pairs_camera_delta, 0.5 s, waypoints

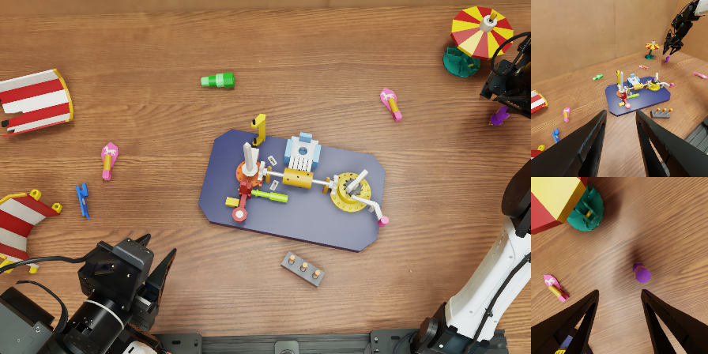R 457 -148 886, 1 16 99, 87 48 -9, 55. L -146 99 608, 43 -62 65, 88 46 -14, 39. Camera 886, 0 -33 -94

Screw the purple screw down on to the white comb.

R: position x=+34 y=+10 z=+9 rotation rx=-1.9 ry=+5.7 rz=+1.7 grip=+1 | L: position x=+0 y=+0 z=+0 rotation rx=+0.1 ry=+0.0 rz=+0.0 grip=+1
